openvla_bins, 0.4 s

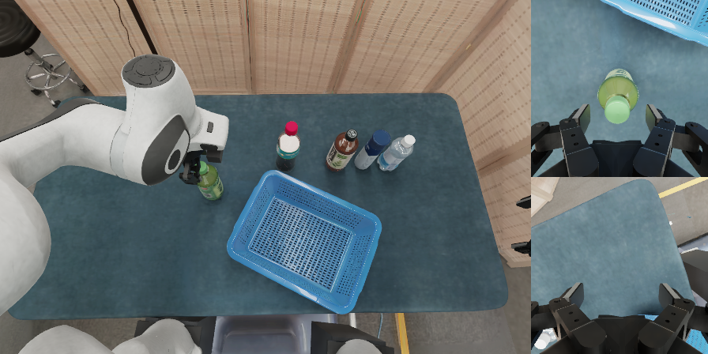R 500 95 558, 0 35 93, -40 86 -33, 85. L -159 -30 690, -1 35 94, -9 93 -35, 62. Camera 850, 1 -36 -93

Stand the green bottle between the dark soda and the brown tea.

128 128 128 128 128 128 255 128 130 136 128 128 128 187
